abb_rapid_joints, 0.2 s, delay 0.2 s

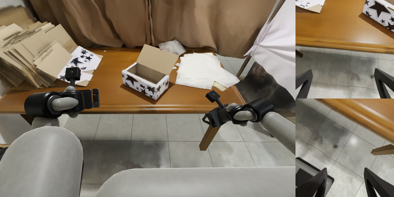R joints 9 55 -5 -129 35 56 -11, 475 -227 106, 48 28 -83, 51 -86 0, 52. L joints 18 22 30 -150 51 82 19, 469 306 254, 74 7 -66, 10 -100 0, 90. Torso joints 700. Base. Camera 62 58 667, 70 0 -72, -1 -100 -1
T_ROB_R: MoveAbsJ [8.7,55.2,-5.0,-128.5,35.2,56.2,-10.8], vmax, fine, tool0;
T_ROB_R: g_MoveTo 52.1;
T_ROB_L: MoveAbsJ [17.7,22.0,29.6,-149.6,50.6,82.0,19.2], vmax, fine, tool0;
T_ROB_L: g_MoveTo 89.5;
Set_torso [699.9];
Set_base [0.0,0.0,0.0];

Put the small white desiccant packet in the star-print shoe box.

T_ROB_R: g_MoveTo 51.5;
Set_base [19.1,2.1,-0.3];
